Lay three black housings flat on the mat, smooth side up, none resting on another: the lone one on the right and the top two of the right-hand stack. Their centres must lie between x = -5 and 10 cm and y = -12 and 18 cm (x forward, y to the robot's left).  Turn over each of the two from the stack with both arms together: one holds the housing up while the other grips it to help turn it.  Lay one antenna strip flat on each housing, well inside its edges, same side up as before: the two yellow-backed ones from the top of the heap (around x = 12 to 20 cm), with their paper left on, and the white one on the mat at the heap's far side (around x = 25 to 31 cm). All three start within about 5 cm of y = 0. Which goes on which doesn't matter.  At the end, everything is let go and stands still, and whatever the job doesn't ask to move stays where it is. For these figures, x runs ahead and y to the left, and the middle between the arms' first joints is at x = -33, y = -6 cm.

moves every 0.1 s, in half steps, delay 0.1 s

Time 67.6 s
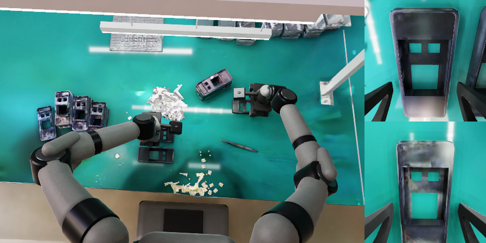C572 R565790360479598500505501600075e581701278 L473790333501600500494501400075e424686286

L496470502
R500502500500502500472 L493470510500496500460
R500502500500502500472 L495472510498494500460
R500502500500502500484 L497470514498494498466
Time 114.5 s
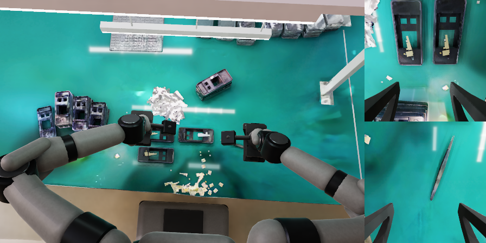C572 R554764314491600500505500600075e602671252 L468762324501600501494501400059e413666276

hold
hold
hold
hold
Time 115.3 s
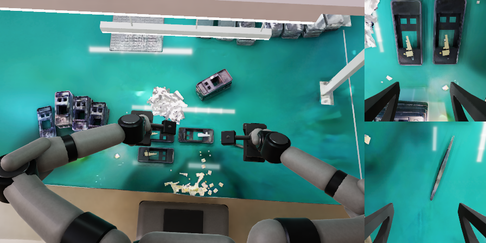C572 R554764314491600500505500600075e602671252 L468762324501600501494501400059e413666276

done
